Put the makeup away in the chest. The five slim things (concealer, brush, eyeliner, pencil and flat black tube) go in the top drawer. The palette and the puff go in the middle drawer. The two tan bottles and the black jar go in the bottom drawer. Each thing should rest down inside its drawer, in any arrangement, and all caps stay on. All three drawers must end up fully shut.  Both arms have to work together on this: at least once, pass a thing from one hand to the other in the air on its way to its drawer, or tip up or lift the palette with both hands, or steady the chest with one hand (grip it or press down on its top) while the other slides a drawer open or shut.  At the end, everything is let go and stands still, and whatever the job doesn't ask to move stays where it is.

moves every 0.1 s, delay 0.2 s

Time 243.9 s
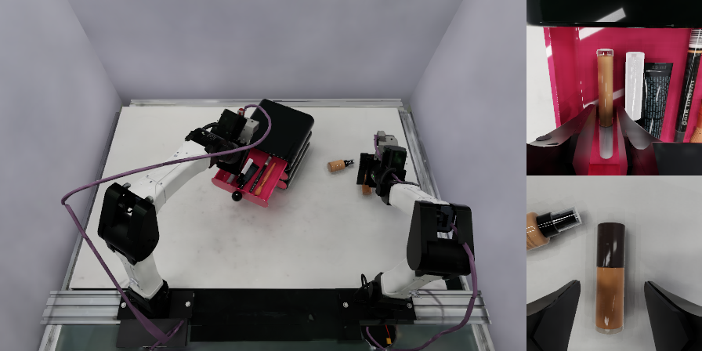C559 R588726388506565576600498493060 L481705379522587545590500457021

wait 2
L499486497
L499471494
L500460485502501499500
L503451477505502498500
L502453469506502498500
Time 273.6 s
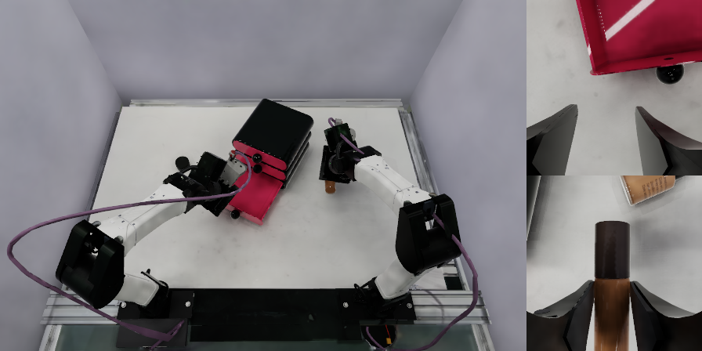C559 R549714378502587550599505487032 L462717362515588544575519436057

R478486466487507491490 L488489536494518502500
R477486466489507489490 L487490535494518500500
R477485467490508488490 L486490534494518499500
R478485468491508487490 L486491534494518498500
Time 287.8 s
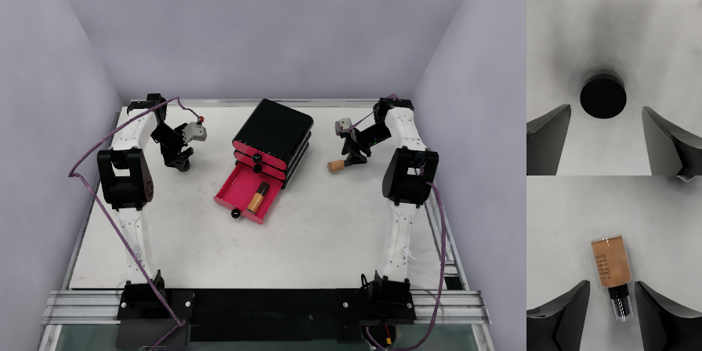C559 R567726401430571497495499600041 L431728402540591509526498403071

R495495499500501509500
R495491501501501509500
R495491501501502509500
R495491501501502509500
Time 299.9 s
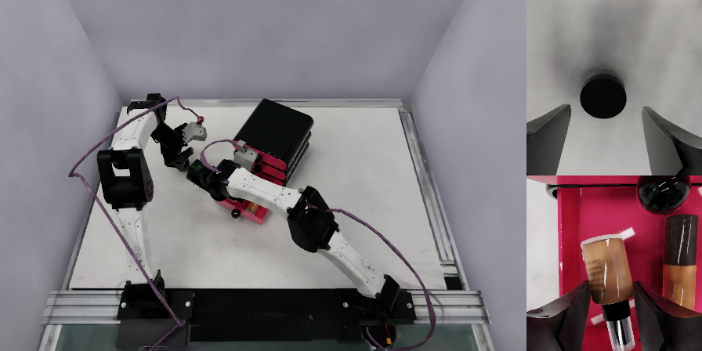C559 R481726376527572564588508454038 L431728402540591509526498403071

R501477516514504500490
R502477515514503500490
R502477515513503500490
R502477515513503500490
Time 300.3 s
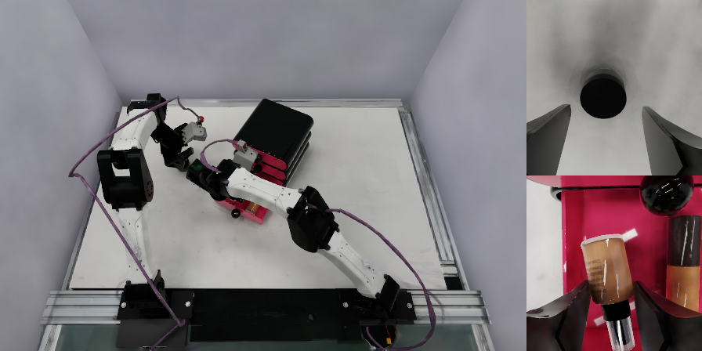C559 R480726377526572565588510453038 L431728402540591509526498403071

R502475515513503500490
R502475515513503500490
R502475515513503500490
R502476514513503500490
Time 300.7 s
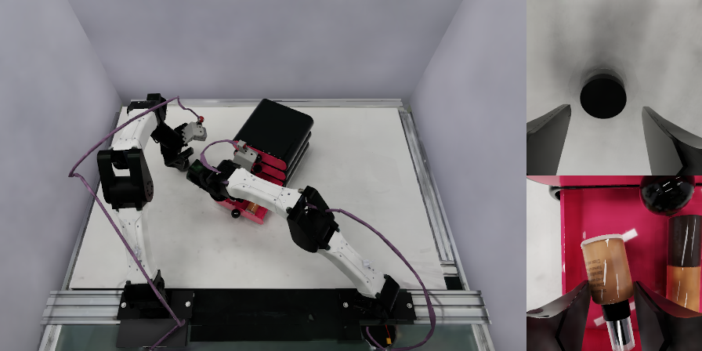C559 R480726377526571565588510453038 L431728402540591509526498403071

R502477512511503500490
R501479509510502500490
R501481507508502500490
R501481507507502500490
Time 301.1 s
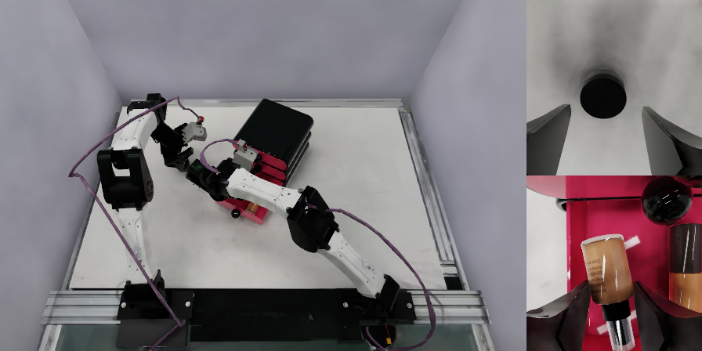C559 R481725379528568568587512453038 L431728402540591509526498403071

R501482506507501501490
R501482506507501500490
R501484505506501500490
R502483505506501499490
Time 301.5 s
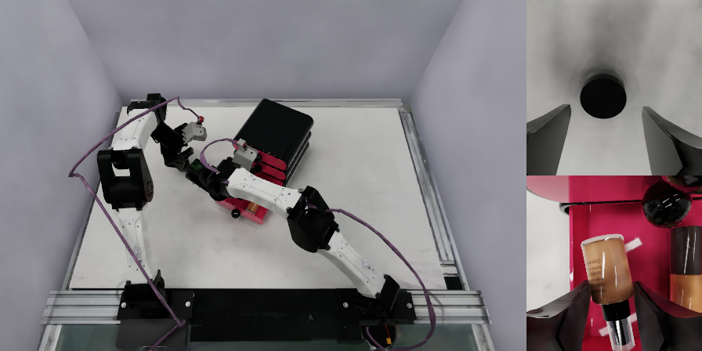C559 R480724379527568568587513452038 L431728402540591509526498403071

R502484505506501499490
R502483505506501499490
R502483505506501500490
R502483504506501500490
R502483504506501500490
R500485504508500500490
R498487503510499500490
R498488503511498500490
R496485502511498501490
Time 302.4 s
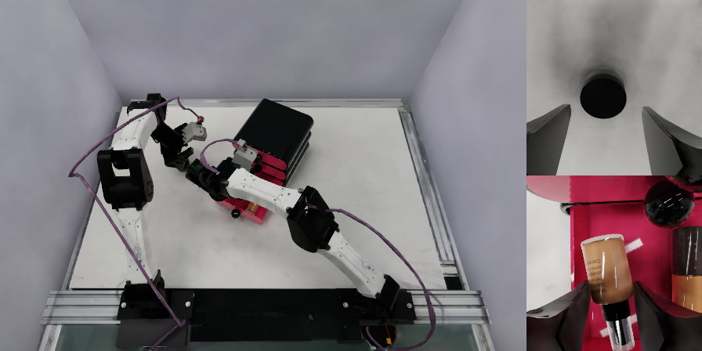C559 R481727379528567569587512453038 L431728402540591509526498403071

R494480504510498502490
R494478506510499502490
R496478506509500501490
R499482504508500500490
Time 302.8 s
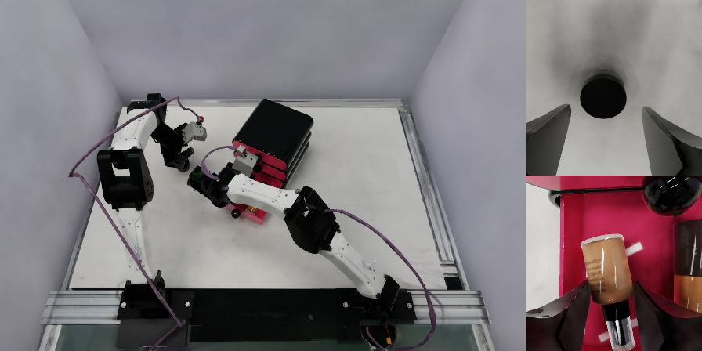C559 R480729379527565571588515454038 L431728402540591509526498403071

R500486503507500500490
R500487502506499500490
R500488502506499500490
R499487503506499500490
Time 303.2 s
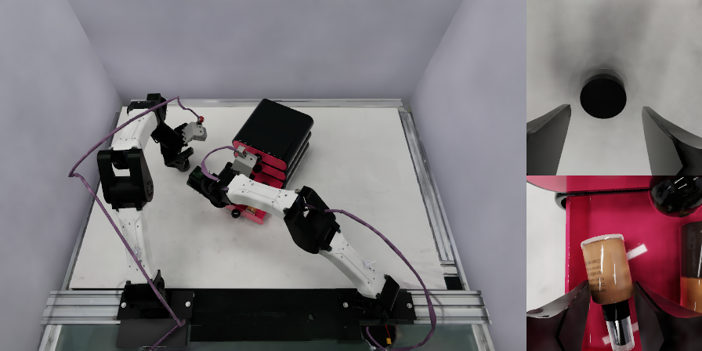C559 R480731379527564572587515454038 L431728402540591509526498403071

R499484503506500500490
R499485503506500500490
R499487503506500500490
R499488503506500500490
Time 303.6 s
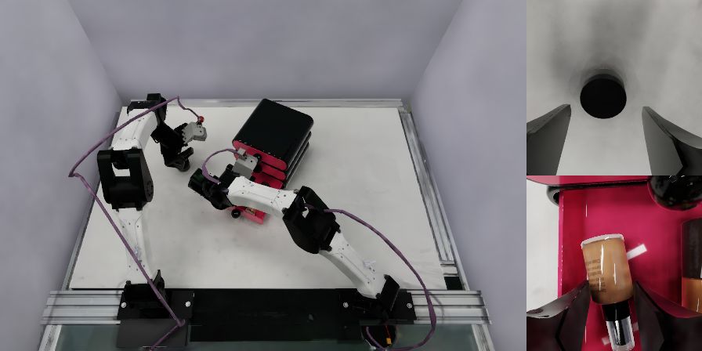C559 R480732379526564572587516454038 L431728402540591509526498403071

R500491502506500499490
R501493502505500499490
R502495502505500499490
R502495502504500498490
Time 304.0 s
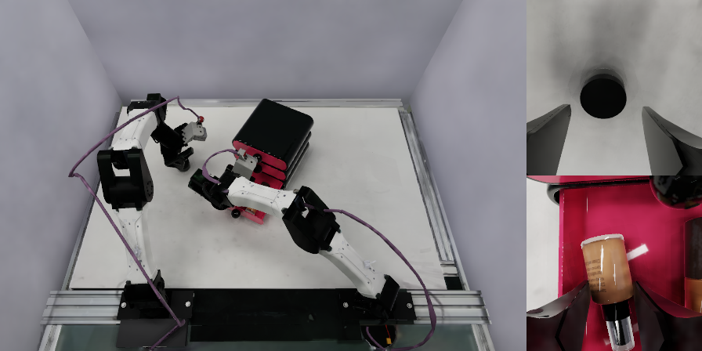C559 R479733380526564573587517454038 L431728402540591509526498403071

R502498501503500498490
R503501500502500498490
R503504500
R503505500
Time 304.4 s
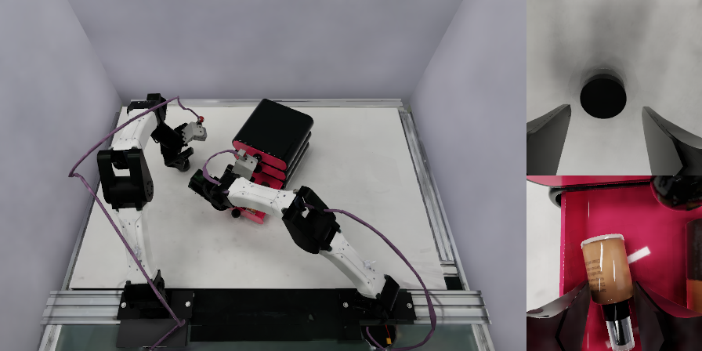C559 R479733380526563574587518454038 L431728402540591509526498403071

R503505499
R500500500500500500490
hold
hold
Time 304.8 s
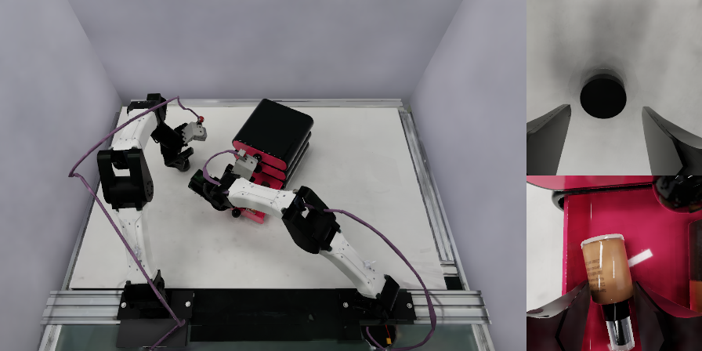C559 R479733381526561575587519454038 L431728402540591509526498403071

hold
L494506502
L489511503
L486513504
L487518504
L492522504
L497525503
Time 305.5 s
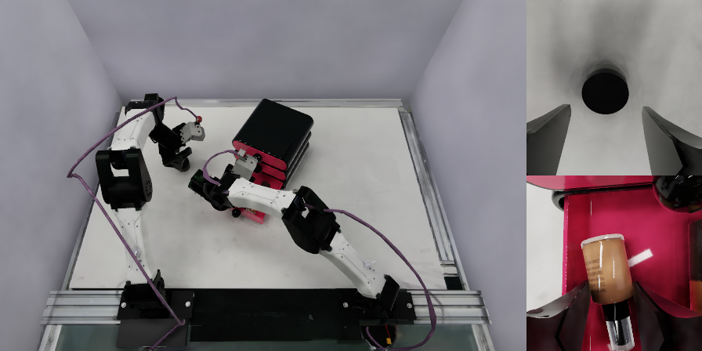C559 R479733381526561575587519454038 L428728402540591510527499404071

L499528502
L499529500
L499528501
L500528501
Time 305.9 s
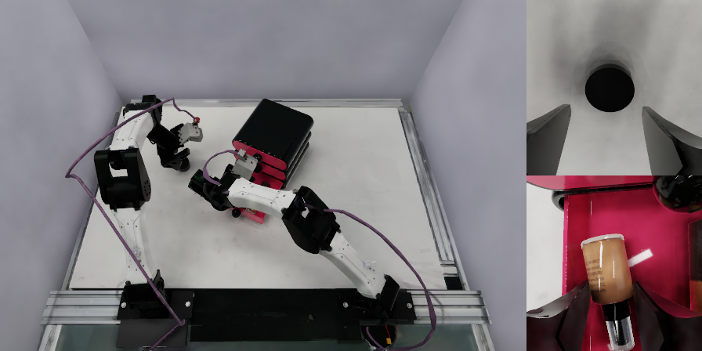C559 R479733381526561575587519454038 L427730403540591510527499404071

L500526501
L499523501
L499521500
L500519500
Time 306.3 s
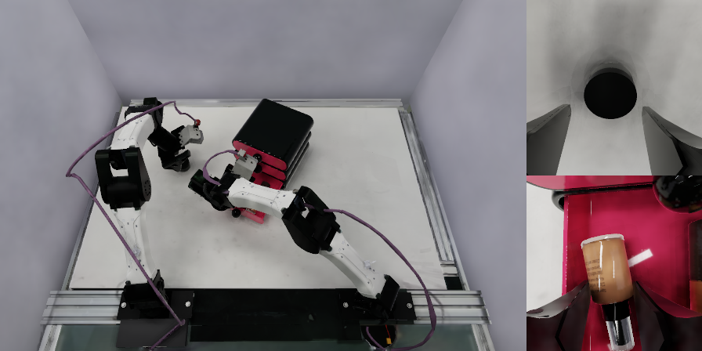C559 R479733381526561575587519454038 L427732403540591511527500404071

L500519499
L500519499
L500519499
L500519499
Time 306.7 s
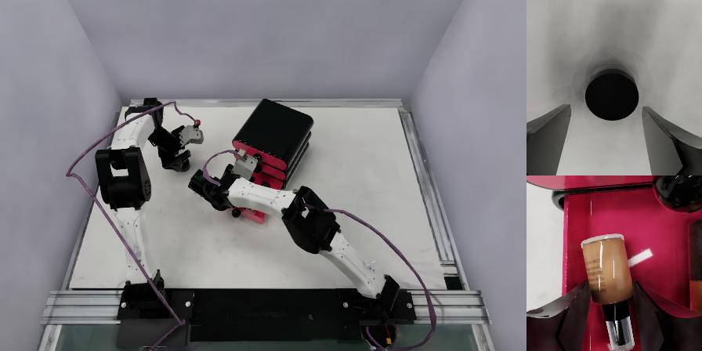C559 R479733381526562574587519454038 L427733403540591511527500404071

L500519499
L500519499
L500518499
L500519499497501500500
L500517498
L500512499
L500509500
L500509500
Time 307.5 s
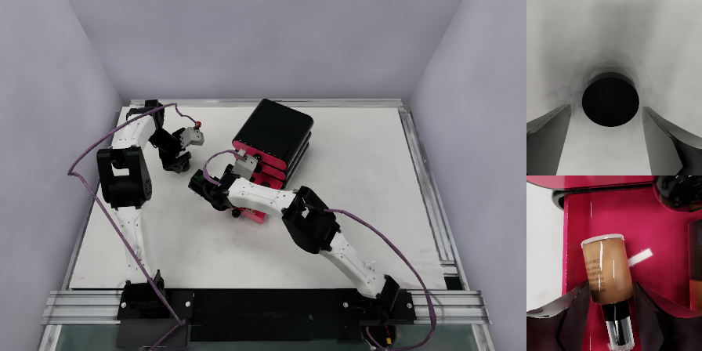C559 R479733381526562574587519454038 L427735403540591510526499404071

L499509500
L499509500
L500509500
L500509500
L500509500
L500509500
L500509500
L500509500
L500506500
L499502501
hold
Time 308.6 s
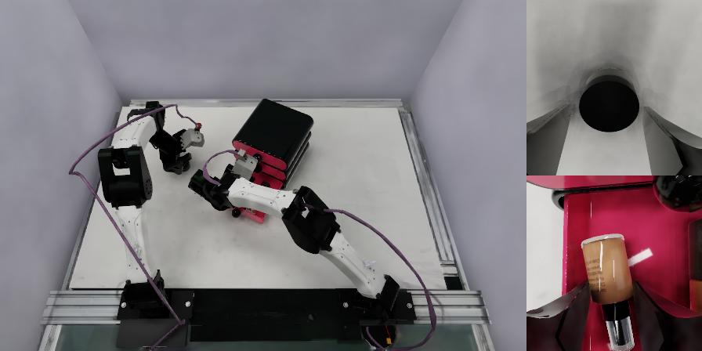C559 R479733381526562574587519454038 L427737403540591508526497404071

hold
hold
R500500501501500500514 L500500500500500500460
R500500501501500500509 L500500500500500500460
R500500501501500500508 L500500500500500500460
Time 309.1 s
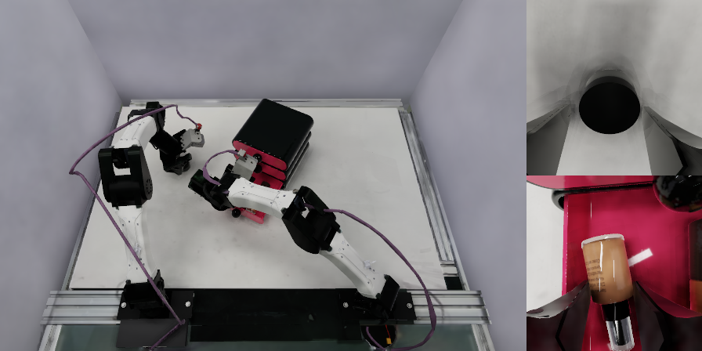C559 R479733381526562574587519454043 L427737403540591508526497403052

L500500500500500500460
L500500500500500500460
L500500500500500500460
hold
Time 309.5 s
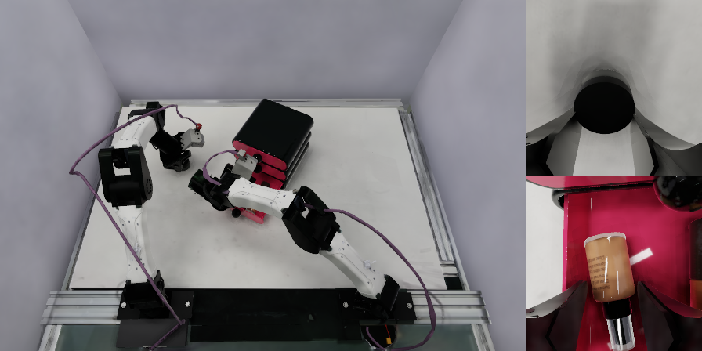C559 R479733381526562574587519454046 L427737403540591508526497403045

R500486499
R500472497
R511463493500500496500
R519455490500501493500
R525455488501501492500
R533457486501500490500 L500489500
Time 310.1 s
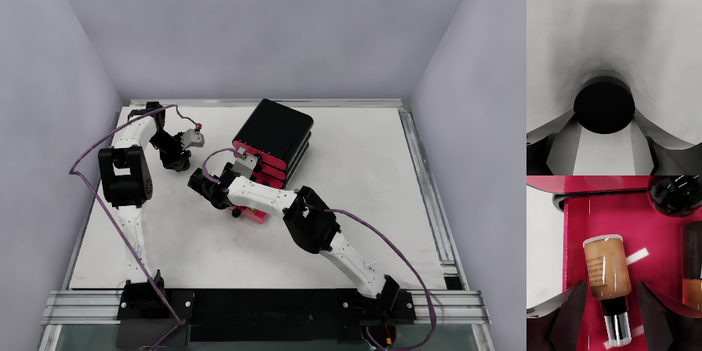C559 R481729379528563573588514454046 L427737403540591508526497403045

R539462485502500489500 L501479499
R544470483502500487500 L502471499
R542476482503499487500 L512463495501504500490
R539480480503498487500 L523458489500507499490
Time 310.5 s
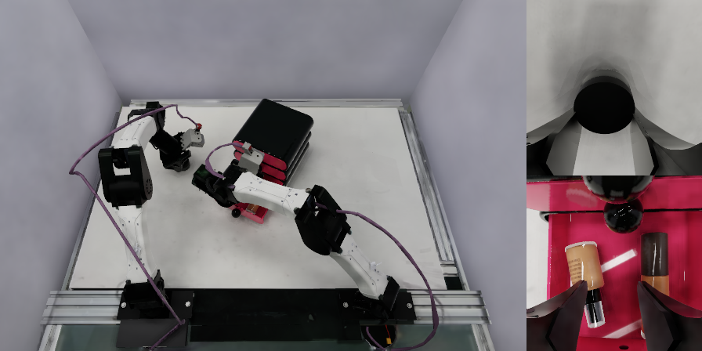C559 R490720374533562572588507454046 L427736402540591507526497403045

R535482479504497488500 L530457484500510499490
R529481478505496491500 L538452481501512499490
R526481477506495494500 L542449480504514499490
R523482478507495496500 L541449478504514499490
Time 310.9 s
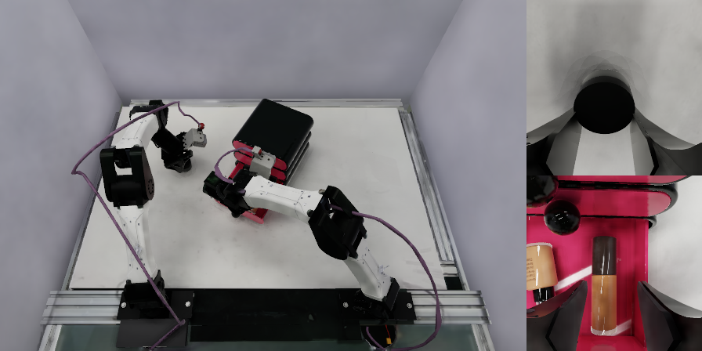C559 R501717367538559571589498455046 L433733398540591500519492402045

R521483478508495498500 L540455474503514498490
R517484479508495500500 L539464468501514498490
R517487479508495500500 L539471465499515499490
R516488479509494502500 L540474465500515499490
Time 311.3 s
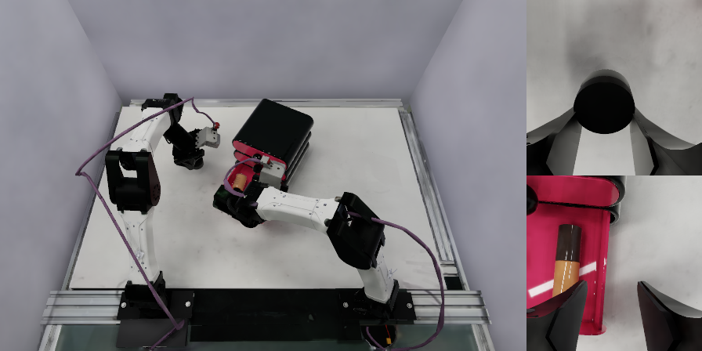C559 R510714357536556574592494461046 L446722393540592497503495400045

R517490480510494503500 L541474466501516498490
R516490480510494504500 L539475465501516498490
R515490481510494505500 L539476466501516498490
R515492481510494506500 L539478466501516498490
